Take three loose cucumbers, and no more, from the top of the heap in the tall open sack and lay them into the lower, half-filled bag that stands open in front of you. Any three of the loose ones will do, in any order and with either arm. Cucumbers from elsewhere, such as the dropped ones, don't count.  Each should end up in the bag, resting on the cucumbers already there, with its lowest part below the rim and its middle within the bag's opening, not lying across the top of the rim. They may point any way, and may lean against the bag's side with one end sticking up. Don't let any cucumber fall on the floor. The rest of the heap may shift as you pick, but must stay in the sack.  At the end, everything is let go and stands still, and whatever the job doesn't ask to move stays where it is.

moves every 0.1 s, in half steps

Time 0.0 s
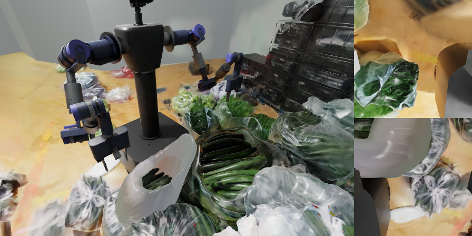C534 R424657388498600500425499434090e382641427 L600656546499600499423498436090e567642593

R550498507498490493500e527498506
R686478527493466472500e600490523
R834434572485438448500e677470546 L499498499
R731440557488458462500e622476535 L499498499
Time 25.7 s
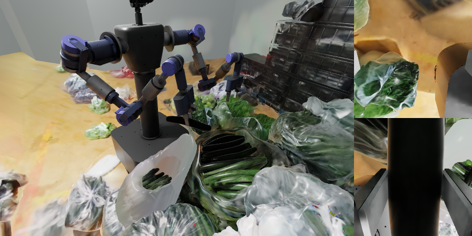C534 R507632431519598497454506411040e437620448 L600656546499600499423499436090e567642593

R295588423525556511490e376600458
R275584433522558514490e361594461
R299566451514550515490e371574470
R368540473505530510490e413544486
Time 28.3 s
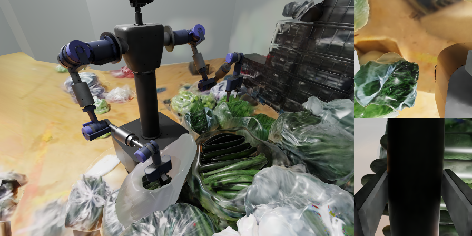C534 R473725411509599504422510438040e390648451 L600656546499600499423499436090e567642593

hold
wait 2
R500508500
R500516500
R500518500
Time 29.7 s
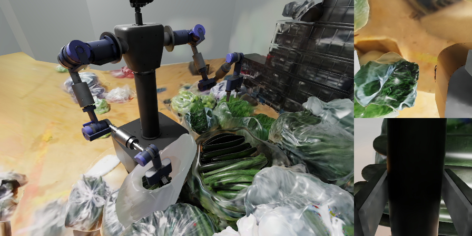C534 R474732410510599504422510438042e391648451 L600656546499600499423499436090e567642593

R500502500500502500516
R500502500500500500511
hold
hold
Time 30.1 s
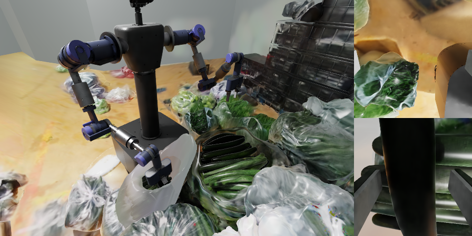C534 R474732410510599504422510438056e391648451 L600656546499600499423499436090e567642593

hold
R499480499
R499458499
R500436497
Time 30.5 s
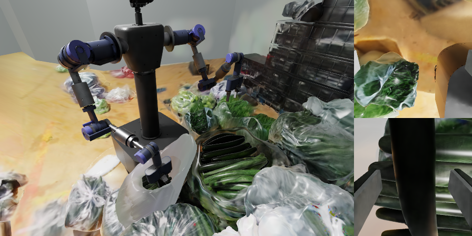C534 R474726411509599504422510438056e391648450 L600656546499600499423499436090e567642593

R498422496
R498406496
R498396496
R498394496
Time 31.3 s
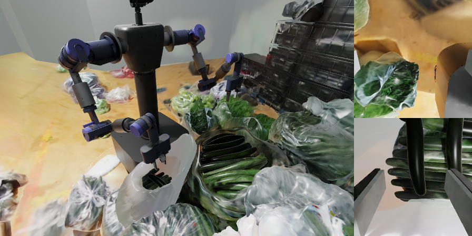C534 R473682408509600501425507434050e397644442 L600656546499600499423499436090e567642593

R494392492489488501500
R495394493489486501500
R497392492487486499500
R519400490486484495500
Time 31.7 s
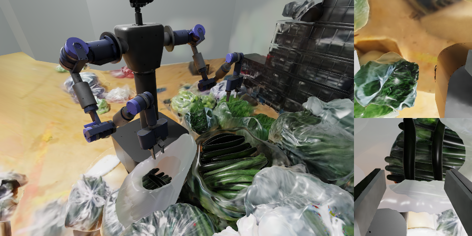C534 R472659407510599493432501426049e404638435 L600656546499600499423499436090e567642593

R543406491484480491500
R566420492482476487500
R582432493481474483500
R586438494481474483500
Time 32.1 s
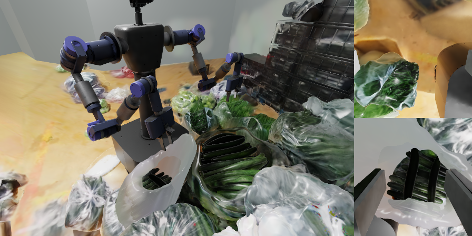C534 R487643405522596482447496416049e412632429 L600656546499600499423499436090e567642593

R589436494482474484500
R588436495482474484500
R588438495483474482500
R575446495485478484500
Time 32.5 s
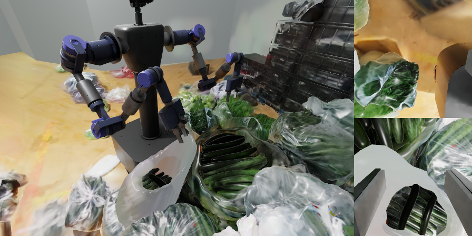C534 R505630403538589476463491408049e419626427 L600656546499600499423499436090e567642593

R563452495485480487500
R537474498493488493500
R508494500
hold
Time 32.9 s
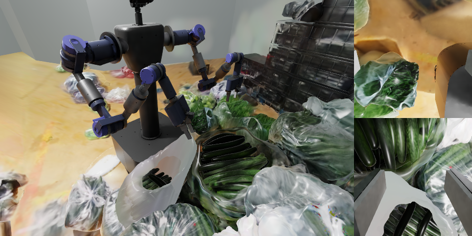C534 R512625403544586474469488406049e422624426 L600656546499600499423499436090e567642593

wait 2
R508500500e504498501
R530506497499496499500e509494502
R558514493497492497500e514492505
R582520490498488496500e523486507
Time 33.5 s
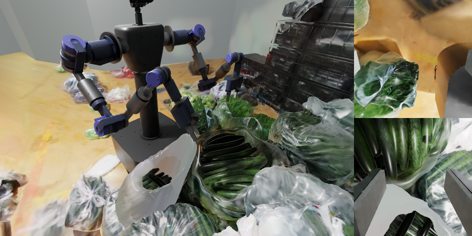C534 R521628402546585476473487404049e424622427 L600656546499600499423499436090e567642593

R601528489497484495500e529482510
R611536490494484495500e532480512
R618544491494484495500e536476514
R620550492493482493500e536474514
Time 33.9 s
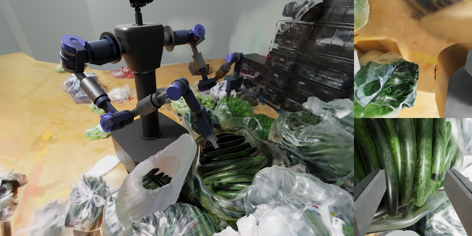C534 R545636399552582478485484402049e431618429 L600656546499600499423499436090e567642593

R613556491493484493500e535474515
R605558494490486493500e535474518
R590558495488486495500e531474517
R576556496490488496500e529476515
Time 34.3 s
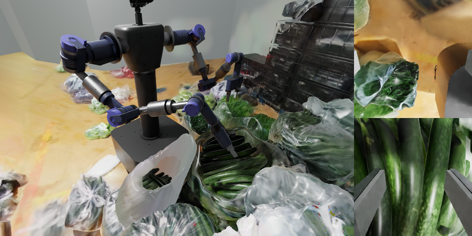C534 R566649397558578478495477403049e438613432 L600656546499600499423499436090e567642593

R562550497490490496500e525478514
R548542497490492496500e519482512
R532530497493494496500e515488508
R517516499e507492504
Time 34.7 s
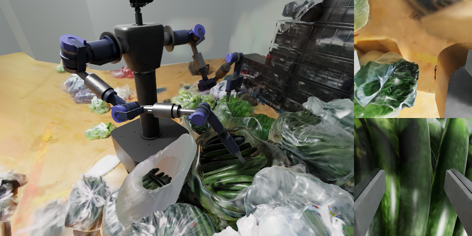C534 R575657396561576477500471404049e442610435 L600656546499600499423499436090e567642593

R506506500e504496501
hold
hold
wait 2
R503506500
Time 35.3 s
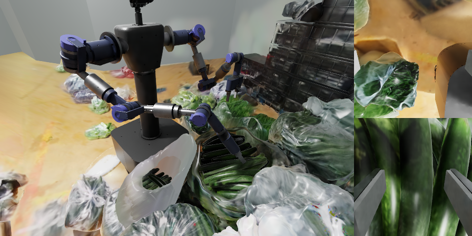C534 R575658396561576477500471404049e442609435 L600656546499600499423499436090e567642593

R505514497
R504510498
R504508498
R503510497
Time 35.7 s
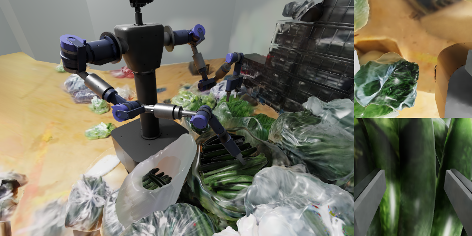C534 R576661396561576477500471404049e443608435 L600656546499600499423499436090e567642593

R501506499
R503504497e508498512
R503506497e508496515
R503508500
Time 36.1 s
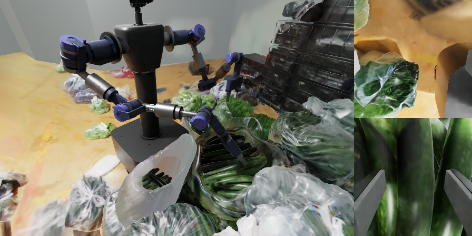C534 R577661395562575477500471404049e444608437 L600656546499600499423499436090e567642593

R504510498
R501506499
R500506500
R503504497
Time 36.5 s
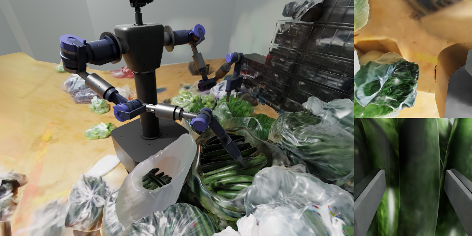C534 R577663395561576477500471404049e444607437 L600656546499600499423499436090e567642593

R503504497
R501504499
R501504499
R501506499
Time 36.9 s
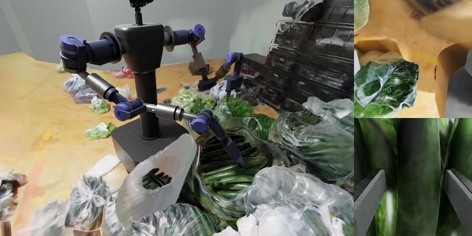C534 R577664395561576477500471404049e445607437 L600656546499600499423499436090e567642593

R501504499
R501502499e506496511
R503504500e506496511
R503506500
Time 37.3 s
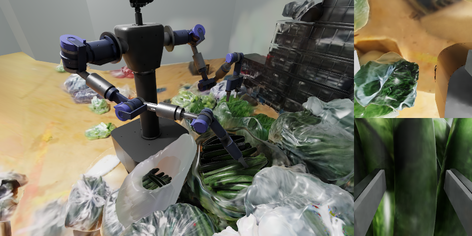C534 R578664394562575477500471404049e445606438 L600656546499600499423499436090e567642593

hold
R501504499
R501504499
R501504499
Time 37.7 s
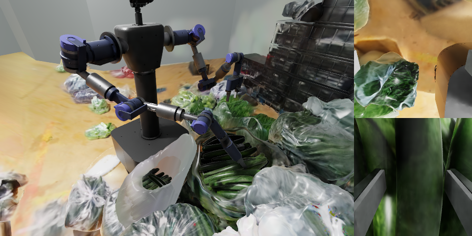C534 R578666394561576477500471404049e446606438 L600656546499600499423499436090e567642593

R501504499
R501502499499500501460
R500500500499500501460
R500498500500500500467
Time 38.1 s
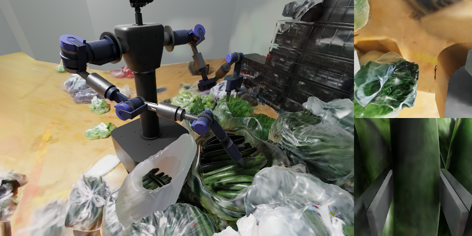C534 R578666394561576477500471404034e446605438 L600656546499600499423499436090e567642593

R500500500500500500467
R500500500500500500467
hold
R500488500
R497478500
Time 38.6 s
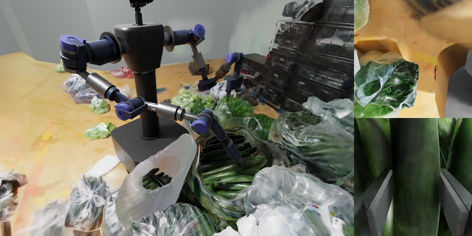C534 R578665395561576477501471404034e446605438 L600656546499600499423499436090e567642593

R496458499
R494444500
R493424499
R491410498
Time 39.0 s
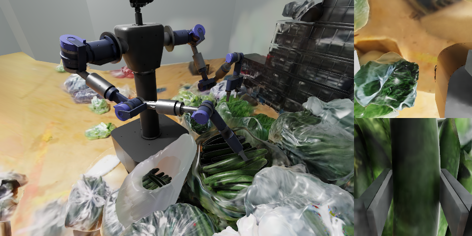C534 R577652395561576477501471404034e446605438 L600656546499600499423499436090e567642593

R470410503506506503490
R448410507509512505490
R427426512513516509490e499508510
R415442517518520513490e501506514
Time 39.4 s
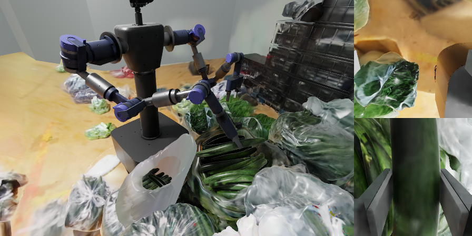C534 R565633396554581477492478403034e445605437 L600656546499600499423499436090e567642593

R413440519519522512490
R412442520518520513490
R417444517516518512490
R426448517516518509490
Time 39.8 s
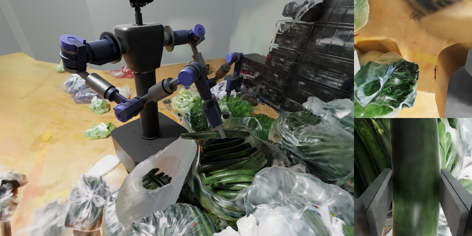C534 R547622402543588482479490403034e446604437 L600656546499600499423499436090e567642593

R459474509509510505490
R492492500
hold
hold
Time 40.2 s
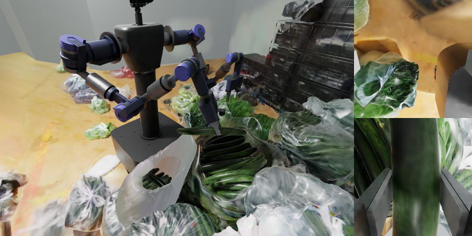C534 R543620402541589483476492403034e446604437 L600656546499600499423499436090e567642593

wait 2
R489506498501502501490e494506497
R457522494504508504490e481526494
R416542492510516507490e461550492
R376560494512524511490e441570490
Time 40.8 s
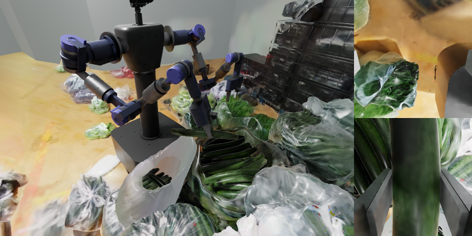C534 R531624401537591483468496405034e440611436 L600656546499600499423499436090e567642593

R346572498514528515490e424582488
R323576508514528515490e410588492
R310574517511530518490e399588495
R309568527510530519490e398578500
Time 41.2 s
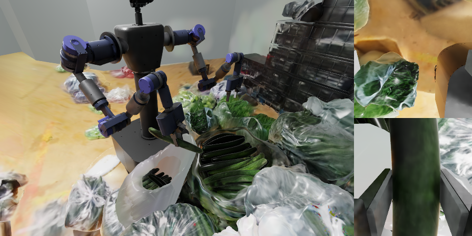C534 R493639403522596485448499415034e422628434 L600656546499600499423499436090e567642593

R320556532505526518490e401566502
R342544535504522517490e411554503
R380534532504516514490e431538505
R429520519500510508490e456522504
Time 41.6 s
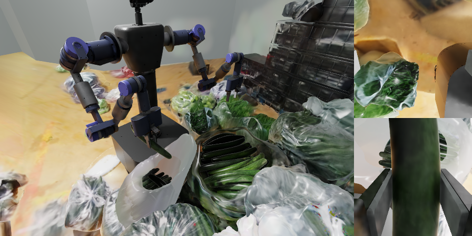C534 R464648410509599485436495423034e406638435 L600656546499600499423499436090e567642593

R473506506e483508501
R494502500
R499500501
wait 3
R505508497e497502500
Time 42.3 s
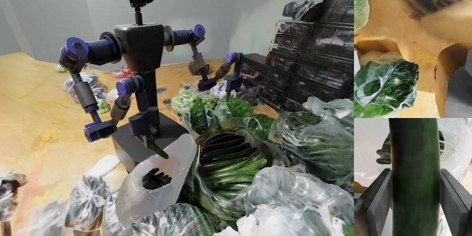C534 R462648410509598485435494424034e403639435 L600656546499600499423499436090e567642593

R516530488e490506505
R530560479500498500490e481512510
R538590472e470518513
R540616471e464520516
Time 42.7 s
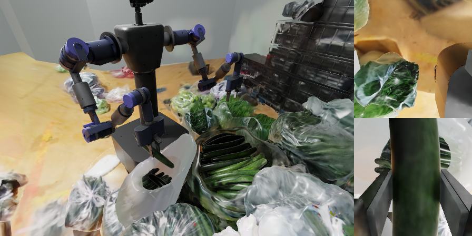C534 R469662405510598484436494423034e399641437 L600656546499600499423499436090e567642593

R535640473e459522519
R529656477e454522521
R516666482e454520521
R501664490e454518521
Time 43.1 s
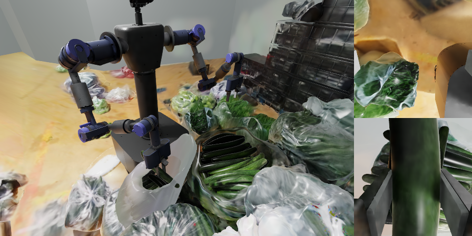C534 R474696400509598484436494423034e390646442 L600656546499600499423499436090e567642593

R490648496e460514518
R482632500e465512515
R482598502e472508513
R486558504e485504508
